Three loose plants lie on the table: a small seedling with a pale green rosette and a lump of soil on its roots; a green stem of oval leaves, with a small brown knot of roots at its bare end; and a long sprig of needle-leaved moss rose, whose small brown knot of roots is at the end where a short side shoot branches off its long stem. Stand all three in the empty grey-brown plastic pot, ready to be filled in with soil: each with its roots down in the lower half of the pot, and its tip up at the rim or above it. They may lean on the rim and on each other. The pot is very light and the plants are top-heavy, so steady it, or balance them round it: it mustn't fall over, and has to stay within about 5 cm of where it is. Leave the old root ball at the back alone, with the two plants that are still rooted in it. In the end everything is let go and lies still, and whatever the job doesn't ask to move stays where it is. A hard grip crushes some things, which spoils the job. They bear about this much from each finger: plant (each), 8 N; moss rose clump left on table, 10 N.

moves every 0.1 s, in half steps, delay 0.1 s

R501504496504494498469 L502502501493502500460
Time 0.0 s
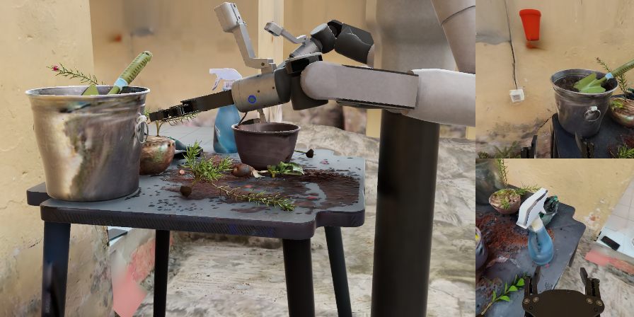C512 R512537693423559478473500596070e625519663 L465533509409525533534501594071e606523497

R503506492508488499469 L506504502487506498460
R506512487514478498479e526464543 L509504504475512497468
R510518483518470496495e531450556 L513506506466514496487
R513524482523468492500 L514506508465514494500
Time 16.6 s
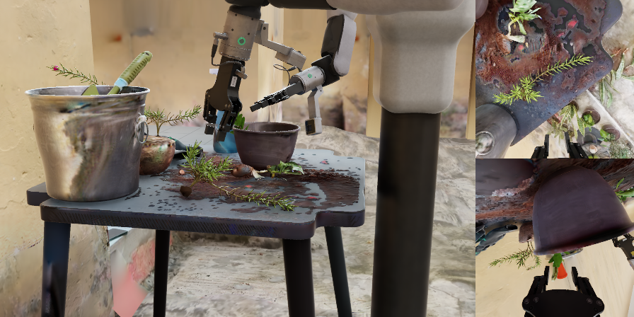C512 R512541624426529439553469421039e583455703 L488544517476597508555521419027e566479458

R513456526497504505500
R502474514e489464495
R499492504e498490499
hold
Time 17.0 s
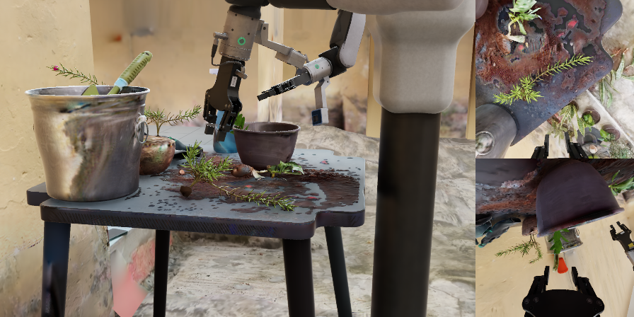C512 R515535629425527440552469420039e591450704 L488544517476597508555521419027e566479458

hold
hold
hold
R499500502e504504501
R499500504e507502500
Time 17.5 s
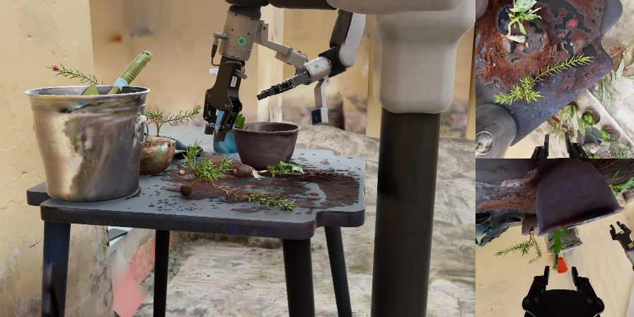C512 R515535628425527440552469421039e592450704 L488544517476597508555521419027e566479458

R500500510500504500500e510502500
R501502516501506498500e514500500
R501502516501506498500e519502501
R500500514500508500500e523504502
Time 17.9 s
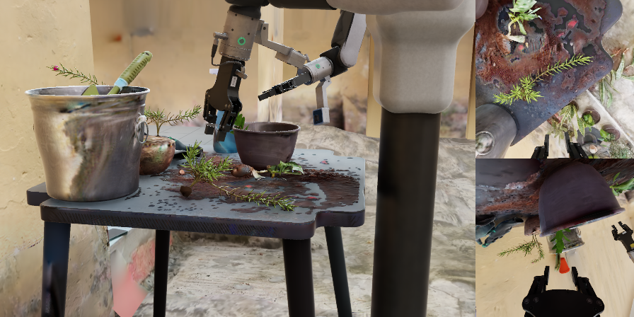C512 R516535630424528442550468419039e594450704 L488544517476597508555521419027e566479458

R501500513498508499500e526506501
R503502510497508498500e526508501
R503498507497508498500e526510501
R502500501495508497500e526514501
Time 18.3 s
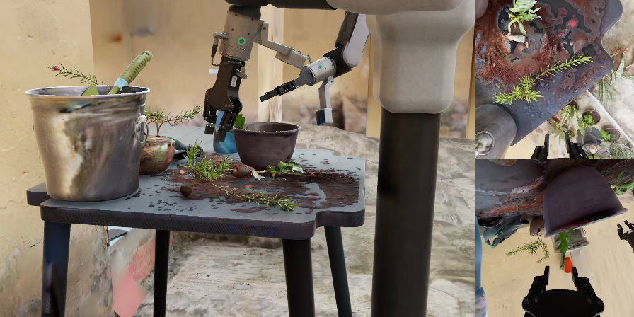C512 R517536633421529446545467417039e599452704 L488544517476597508555521419027e566479458

R500498493492506497500e524518500
R499496484491504499500e520522500
R500496476491502499500e516526502
R500496468490500497500e512528501
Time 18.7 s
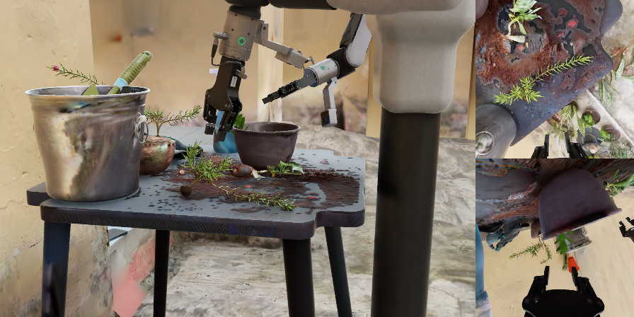C512 R518537630420529447541461417039e603456705 L488544517476597508555521419027e566479458

R502496462490498497500e507528500
R501494457490496497500e500528500
R503494451491494499500e496528499
R506496450491494499500e493526500
